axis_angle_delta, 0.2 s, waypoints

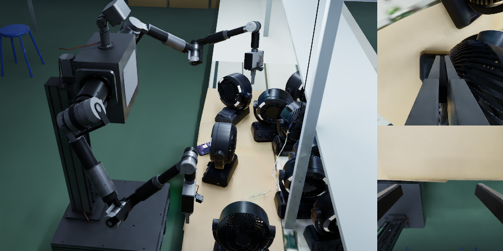R 383 -417 87, -3 1 -100, 2 -100 -1, 82. L 641 438 217, 2 -30 -95, -45 -86 26, 0. Camera 501 -1561 1284, -8 82 -56, 99 10 0

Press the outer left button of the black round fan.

right rotation: -0.33 -0.10 -0.94 0.1
left position: -0.4 -1.2 -0.2; rotation: -0.03 0.71 -0.70 1.4; gripper: 0.0
